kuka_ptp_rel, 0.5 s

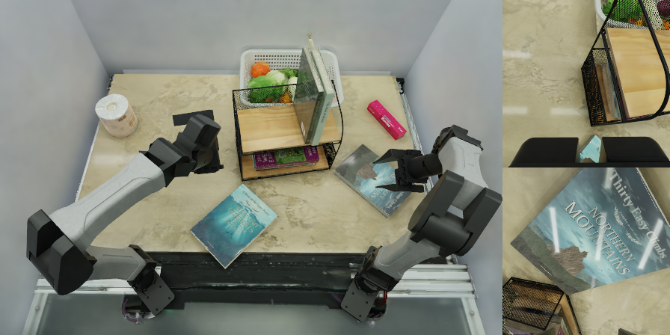R joints -88 94 66 -61 -26 54, 280 -351 118, 25 35 -90, -96 -4 -28, 68. L joints 7 75 65 -42 -13 -39, 264 108 187, 62 -21 -76, -1 -97 26, 0. Camera -158 14 939, 49 0 -87, 1 -100 1

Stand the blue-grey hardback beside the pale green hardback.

R: PTP_REL {A1 1.87, A2 10.79, A3 11.76, A4 -3.97, A5 -0.81, A6 -32.08}
L: PTP_REL {A1 -12.32, A2 12.98, A3 6.48, A4 6.04, A5 -5.68, A6 -17.11}
